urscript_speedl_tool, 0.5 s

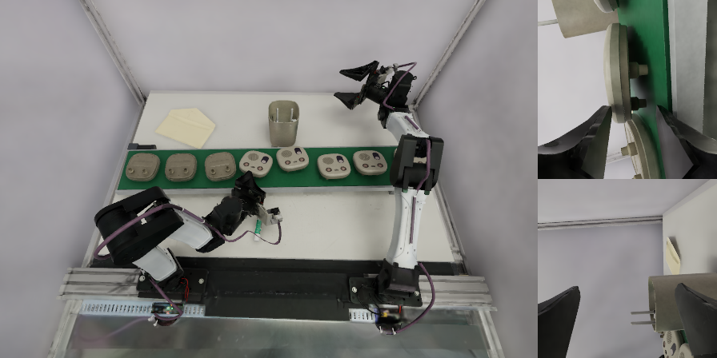R 244 649 750, -76 2 65, 0 100 -4, 88. L -66 758 430, 47 28 84, -12 96 -26, 44. Camera 844, -1 87 50, 100 1 0

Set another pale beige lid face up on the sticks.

speedl(in_tool([0.000, 0.000, 0.000, 0.00, 0.00, 0.00]), a=5) # right
rq_move(0) # right
speedl(in_tool([-0.015, -0.017, 0.046, 0.00, 0.00, -0.01]), a=5) # left
rq_move(127) # left
